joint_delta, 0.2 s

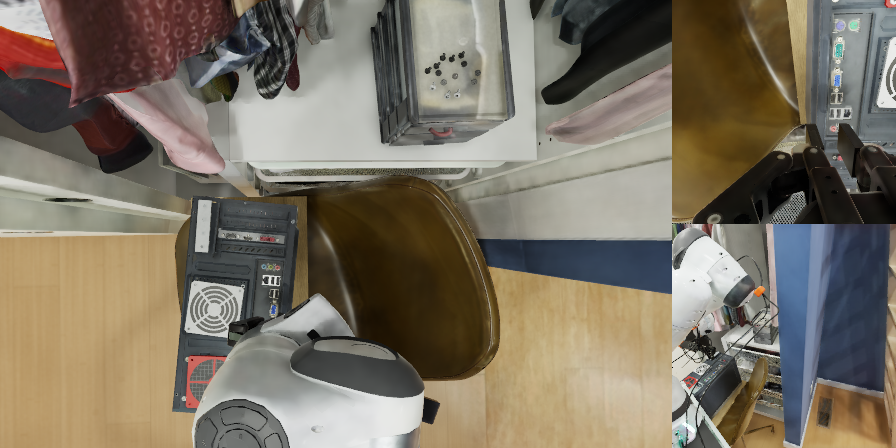R joints -40 46 77 -152 -84 129 92, 256 280 42, 10 -5 -99, -27 96 -8, 21. Camera 372 317 731, 5 -7 -100, 37 -93 8

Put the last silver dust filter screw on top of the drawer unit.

R563532437503448528562499
